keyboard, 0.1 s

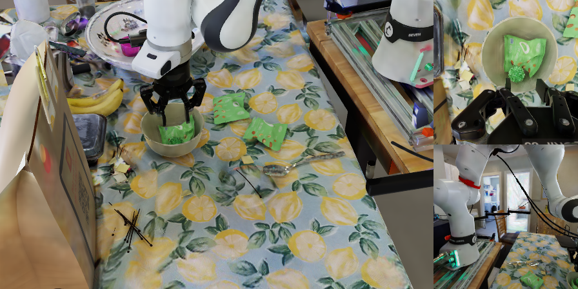R -92 888 1000, 0 100 0, 98 -1 21, 47. Camera 998, 0 70 72, 100 0 0

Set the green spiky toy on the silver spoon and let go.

-
